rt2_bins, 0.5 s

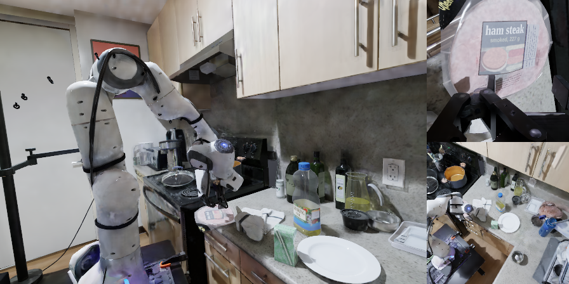R 415 164 98, 16 56 -82, 22 79 58, 68. Camera 30 -665 465, 41 91 -10, 91 -42 -7

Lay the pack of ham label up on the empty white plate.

0 105 102 107 168 118 115 78
